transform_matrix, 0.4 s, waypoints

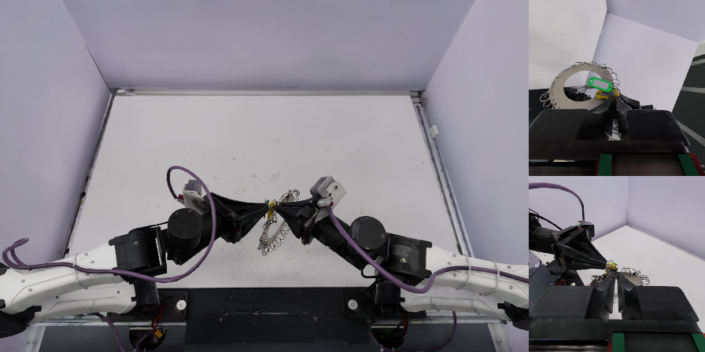R 142 -33 299, 64 77 -4, 76 -64 -6, 2. L 142 15 301, 68 -69 -24, 32 -1 95, 3. Camera -172 9 946, 52 0 -86, -1 -100 0
right matrix: 0.069 0.763 0.643 0.142 -0.011 -0.644 0.765 -0.033 0.998 -0.060 -0.036 0.299; gripper: 0.002
left matrix: 0.658 0.322 0.681 0.142 0.721 -0.007 -0.693 0.015 -0.218 0.947 -0.237 0.301; gripper: 0.003

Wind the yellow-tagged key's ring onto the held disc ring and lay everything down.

right matrix: 0.073 0.752 0.655 0.152 -0.017 -0.656 0.754 -0.036 0.997 -0.066 -0.036 0.300; gripper: 0.000
left matrix: 0.641 0.321 0.697 0.144 0.732 0.015 -0.681 0.017 -0.229 0.947 -0.225 0.305; gripper: 0.000
